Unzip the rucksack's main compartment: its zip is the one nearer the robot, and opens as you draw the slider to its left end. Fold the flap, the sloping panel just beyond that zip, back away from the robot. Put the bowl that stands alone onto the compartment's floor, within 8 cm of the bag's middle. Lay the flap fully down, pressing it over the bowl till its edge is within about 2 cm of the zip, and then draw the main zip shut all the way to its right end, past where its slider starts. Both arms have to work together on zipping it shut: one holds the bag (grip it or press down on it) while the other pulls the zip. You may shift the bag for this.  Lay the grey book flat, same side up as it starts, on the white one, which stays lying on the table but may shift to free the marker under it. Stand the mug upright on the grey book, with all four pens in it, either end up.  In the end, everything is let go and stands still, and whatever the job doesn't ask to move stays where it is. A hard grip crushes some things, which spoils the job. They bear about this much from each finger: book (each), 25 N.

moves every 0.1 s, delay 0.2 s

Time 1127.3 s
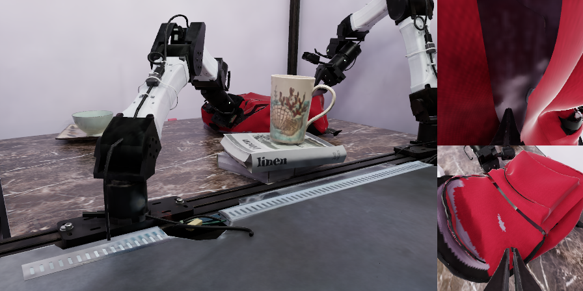C514 R575531572431570485481503598009 L515556549548565559552425541000

R518496501497503500500 L479517492491495503500
R517496500497503500500 L478517493491495503500
R515496500497504500500 L477518493491494504500
R513496500497504500500 L476518493491494504500
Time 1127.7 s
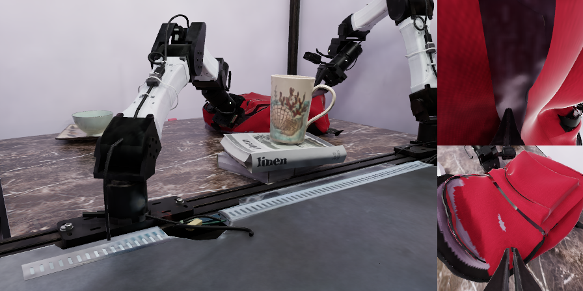C514 R577531572431570485481502598009 L516556549549565558552424540000

R513496500497504500500 L475518493491494504500
R513496500497504500500 L475518493491494504500
R513496500497504500500 L475518493491494504500
R513496500497504500500 L475518493491494504500
R512496500497504500500 L475518493491494504500
R512496500497504500500 L475518493491494504500
R512496500497504500500 L475518493491494504500
R512496500497504500500 L475518493491494504500
R513496500497504500500 L475518493491494504500
R513496500497504500500 L475518493491494504500
R510497500497504500516 L475518493491494504500
R508498501497504500516 L475518493491494504500
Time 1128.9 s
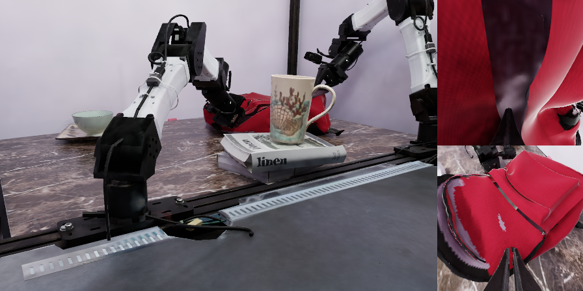C514 R577531572431570485481502598009 L516556549549565558551424540000

R503499499496503501511 L475518493491494504500
R490500490495500502500 L475518493491494504500
R486500486494498503500 L475518493491494504500
R486501485494498503500 L475518493491494504500
